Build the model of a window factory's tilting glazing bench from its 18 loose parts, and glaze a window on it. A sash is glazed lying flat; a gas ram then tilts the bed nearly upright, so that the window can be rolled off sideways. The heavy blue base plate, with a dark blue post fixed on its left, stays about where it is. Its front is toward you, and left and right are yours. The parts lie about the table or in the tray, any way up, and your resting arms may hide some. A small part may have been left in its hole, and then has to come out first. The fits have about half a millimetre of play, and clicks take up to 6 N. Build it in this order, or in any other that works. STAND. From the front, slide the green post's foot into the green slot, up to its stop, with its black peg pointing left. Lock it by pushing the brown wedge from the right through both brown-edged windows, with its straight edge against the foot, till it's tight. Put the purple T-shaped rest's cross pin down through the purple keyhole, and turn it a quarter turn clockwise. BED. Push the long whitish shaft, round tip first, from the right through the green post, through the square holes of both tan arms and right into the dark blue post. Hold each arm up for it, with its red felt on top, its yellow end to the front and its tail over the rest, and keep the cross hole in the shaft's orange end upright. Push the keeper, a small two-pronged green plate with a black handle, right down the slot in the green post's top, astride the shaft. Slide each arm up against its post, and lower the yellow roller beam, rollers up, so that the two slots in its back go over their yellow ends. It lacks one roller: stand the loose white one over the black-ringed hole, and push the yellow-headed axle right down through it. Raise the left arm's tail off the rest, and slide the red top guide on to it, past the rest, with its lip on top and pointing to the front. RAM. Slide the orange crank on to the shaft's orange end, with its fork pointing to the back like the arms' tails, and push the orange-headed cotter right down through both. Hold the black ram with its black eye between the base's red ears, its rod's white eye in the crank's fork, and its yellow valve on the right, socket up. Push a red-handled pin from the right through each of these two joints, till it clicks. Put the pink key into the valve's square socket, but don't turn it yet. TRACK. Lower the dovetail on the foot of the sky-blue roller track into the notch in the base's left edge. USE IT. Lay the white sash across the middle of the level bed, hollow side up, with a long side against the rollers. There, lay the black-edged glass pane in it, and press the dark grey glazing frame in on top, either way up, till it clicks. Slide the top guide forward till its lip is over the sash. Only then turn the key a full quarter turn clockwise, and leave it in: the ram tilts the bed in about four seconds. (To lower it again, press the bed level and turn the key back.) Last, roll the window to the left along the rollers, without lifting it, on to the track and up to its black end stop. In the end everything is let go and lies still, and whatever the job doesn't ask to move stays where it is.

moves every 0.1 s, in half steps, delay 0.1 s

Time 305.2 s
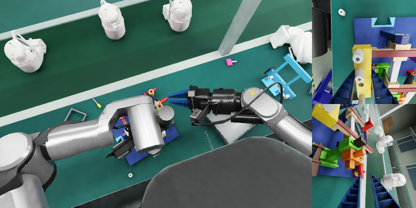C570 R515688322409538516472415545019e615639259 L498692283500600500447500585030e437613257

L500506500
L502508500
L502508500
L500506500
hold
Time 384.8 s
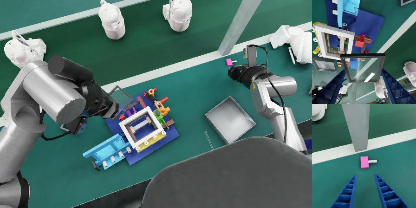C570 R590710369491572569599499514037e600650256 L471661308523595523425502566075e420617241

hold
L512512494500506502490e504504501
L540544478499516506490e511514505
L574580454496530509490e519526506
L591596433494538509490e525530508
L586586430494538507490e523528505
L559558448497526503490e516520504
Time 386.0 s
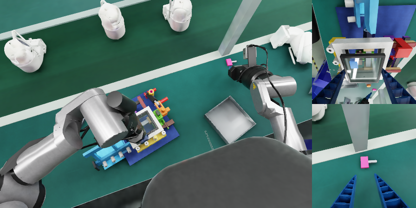C570 R590710369491572569599499514037e600650256 L490681294521597513447500585075e425624242

L500504500
L500506500500498498490
L500506500
L498506500
L500504502
L500506500
L500508500
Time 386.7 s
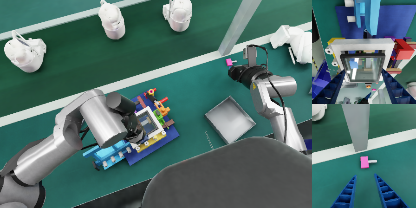C570 R590710369491572569599499514037e600650256 L490682294522597514447500585075e425624241

L500508500
L500508500
L500506500
hold
hold
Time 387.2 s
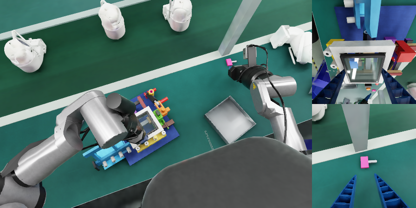C570 R590710369491572569599499514037e600650256 L490683294522597514447500585075e425625241

hold
L500500500500500500514
L500500500500500500507
L500500500500500500505
hold
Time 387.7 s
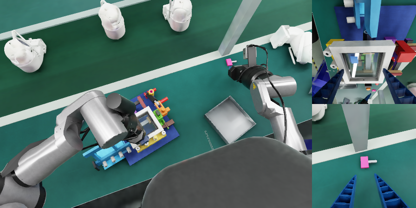C570 R590710369491572569599499514037e600650256 L490683294522597514447500585083e425625241

L497488497
L495476497
L492468498
L494474499
L496486499
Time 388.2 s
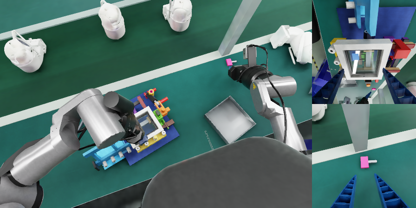C570 R590710369491572569599499514037e600650256 L489680294522597514447500585082e424623241

L498496500
hold
hold
L484494517502494500500e499502498
L444488555505480497500e493506486
L393484590507466496500e489514475
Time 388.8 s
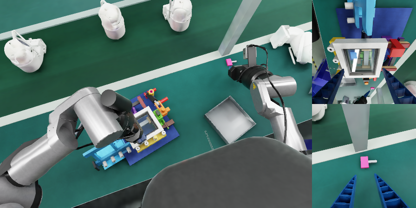C570 R590710369491572569599499514037e600650256 L487678296522596515444499583082e423623241

L355486594508456494500e485516468
L355492569506458493500e487516468
L393498537501470496500e491510477
L454500512499486498500e498504491
L489500504
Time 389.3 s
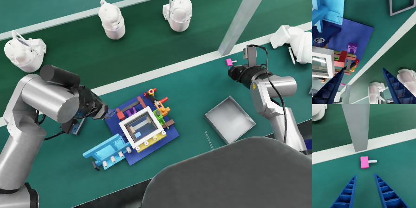C570 R590710369491572569599499514037e600650256 L458676313520595526423499564082e421626235

hold
hold
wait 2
L485510505500496500500e499506494
L440538511500486498500e501518480
L383576510499472498500e500532463
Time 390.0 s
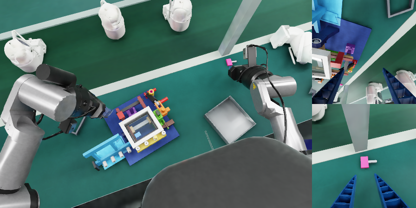C570 R590710369491572569599499514037e600650256 L455677314519595526421499562082e421627233

L339612487494462501500e502538449
L329628456491462504500e502538445
L351618435489468504500e503534449
L402582443491478502500e504522466
L461534475496490501500e501508486
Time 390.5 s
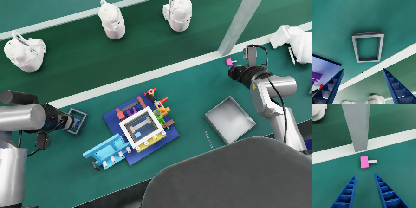C570 R590710369491572569599499514037e600650256 L419703307510596525408500538082e421635223

L493506496
hold
hold
hold
L501512504500500500510
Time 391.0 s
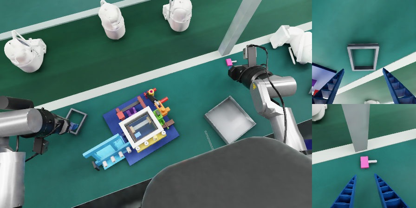C570 R590710369491572569599499514037e600650256 L416706305509597524407500536082e421636222

L503522507500500500510
L504528507500500500507
L504526507
L503518505
L501516504
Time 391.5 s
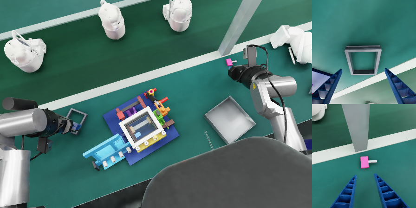C570 R590710369491572569599499514037e600650256 L416711306509597524407500535091e423637223

L501518506
L503514503
L503512503
L501514504
L501516504
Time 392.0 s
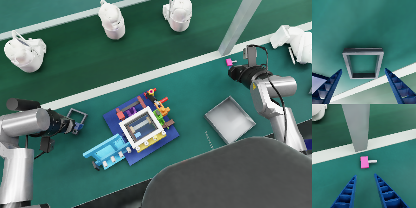C570 R590710369491572569599499514037e600650256 L417715307509597525406500535091e425638225

L501514504
L501512504
L501506502
hold
L500500500500500502460
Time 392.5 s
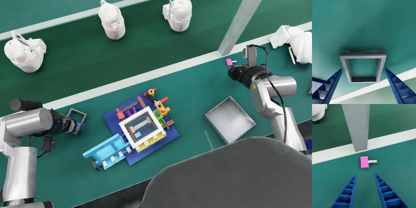C570 R590710369491572569599499514037e600650256 L417717308509597524406500535091e426638226

L500500500500500502460
L502500500500502500460
L500500500500500500460
L500500500500500500460
L500500500500500500460
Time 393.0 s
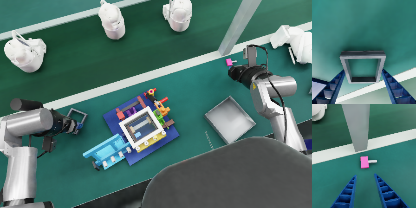C570 R590710369491572569599499514037e600650256 L417718308509597524407499536076e426638226

L500488500
L500476500
L498480500
L498480500
L499476498
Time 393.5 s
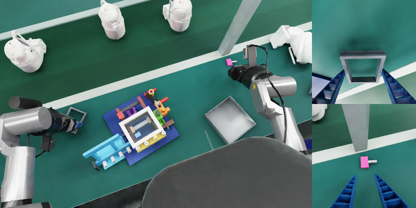C570 R590710369491572569599499514037e600650256 L417714308509597524407499536076e425637226

L496480501
L496494499
L498498500
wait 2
L506488510502502500490e497496503
L527456533506506501490e495488513
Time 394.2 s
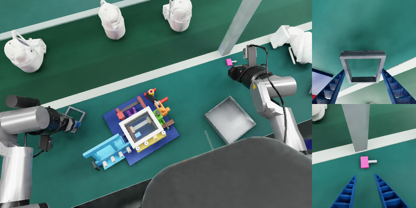C570 R590710369491572569599499514037e600650256 L417711308509597524407499536076e424636226

L560416561512512503490e492476527
L589382578516518504490e489464537
L613364571517522506490e488454544
L628358552516524510490e487446546
L634368523514528511490e488442544
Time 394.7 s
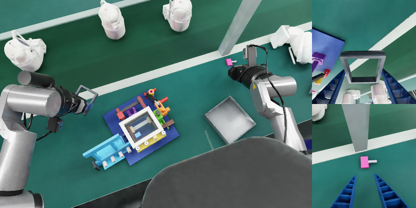C570 R590710369491572569599499514037e600650256 L437686322510594534411493546076e422629233

L628386497509528512490e491440541
L608410476507524514490e492444535
L586432465505520513490e494450527
L560454464504514511490e495462519
L534474477502510509490e497476512
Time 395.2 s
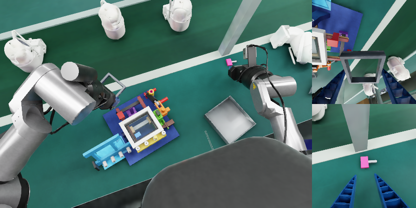C570 R590710369491572569599499514037e600650256 L464662319508592538423481561076e419616241

L512492491501504504490e499490506
hold
hold
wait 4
L549548458486518497490e508520500
L636624371464550488490e530558497
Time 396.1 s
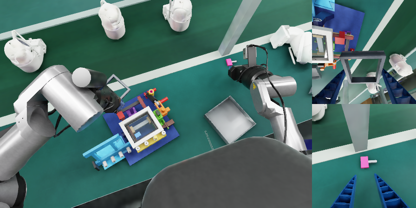C570 R590710369491572569599499514037e600650256 L469661316507592537426479564076e420614243

L661638336457558482490e536572494
L588572401476532488490e520542494
L519514478495506497490
hold
hold
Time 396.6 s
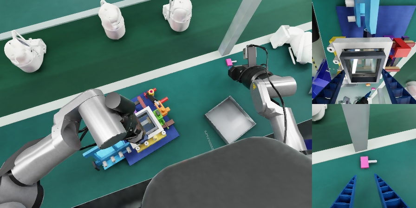C570 R590710369491572569599499514037e600650256 L490680294522597514446499584076e424623242

hold
L500504500
L500508500
L500508500
L500510500
L502510499
L500510498
L500508498
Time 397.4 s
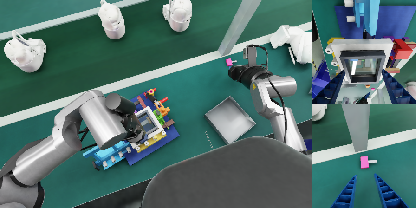C570 R590710369491572569599499514037e600650256 L490681294522596515446499584076e424624241

L500510500
L500510500
L499512498
L500510498
L500510498
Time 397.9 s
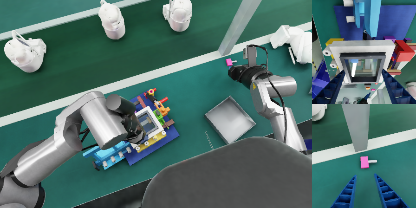C570 R590710369491572569599499514037e600650256 L490683294522596515446499584076e424625241

L500512498
L499514496
L499516496
L497516495
L497516493
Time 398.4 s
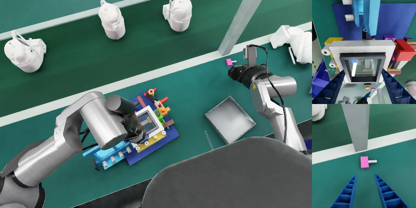C570 R590710369491572569599499514037e600650256 L491683295523596516446499584076e424625241

L496516493
L496516493
L496516493
L496516493
L496516493
L496516493
L496516493
L496516493
L496516493
L496516493
L496516493
L497508495498500501514
L500500500500500500507
L500500500500500500505
hold
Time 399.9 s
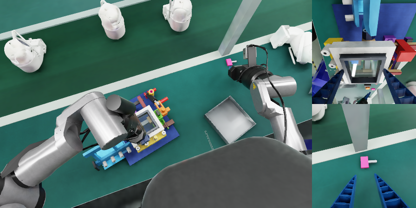C570 R590710369491572569599499514037e600650256 L491683295522596516446499584083e424625241

L499488498
L495476497
L493470496
L495478497
L497486497500500500460
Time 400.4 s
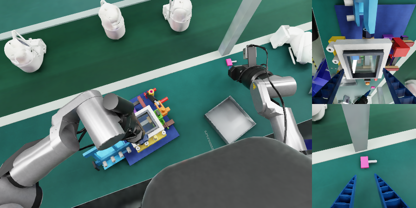C570 R590710369491572569599499514037e600650256 L490679294523596516446499584083e423623241

L497488497500500500460
L496492499500500500467
L498496500500500500486
L498500500500500500495
hold
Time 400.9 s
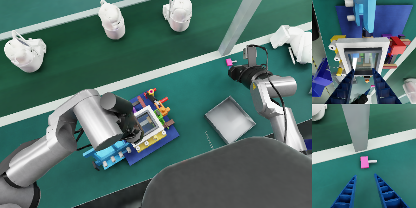C570 R590710369491572569599499514037e600650256 L489677294523596516446499584038e423622241

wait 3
L497500505496494501500e503498505
L489500520491478502500e510494517
L479500538485460501500e518488529
L470498549479446501500e526482539
L469494554477438503500e532476546
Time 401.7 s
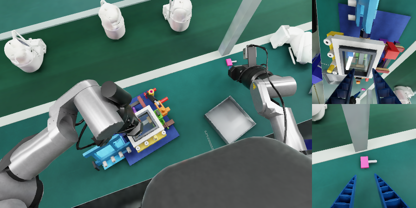C570 R590710369491572569599499514037e600650256 L486678299519597512430505571038e425621245

L474488551477436503500e536474547
L478486540479442503500e534474541
L485486529483454502500e528478531
L492490519489472502500e520486521
L496496507496488501500e508494508
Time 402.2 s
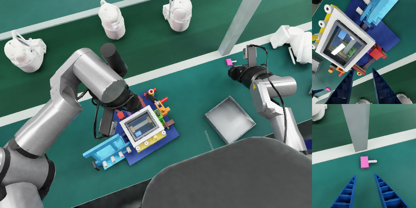C570 R590710369491572569599499514037e600650256 L480675309513599502405512528038e432615254

hold
hold
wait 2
L498502501498494501500e503498503
L487504505489478502500e510498509
L473508508481458502500e520498513
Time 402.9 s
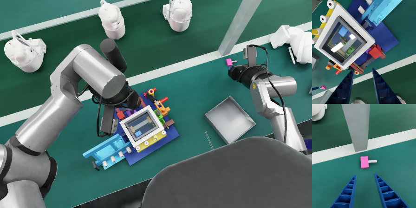C570 R590710369491572569599499514037e600650256 L479675310513599500403512520038e434614255

L467510509477440503500e525496516
L467510503472432504500e528494519
L471510493470432505500e530494519
L476508488472438506500e529494517
L485506486476452505500e524494514
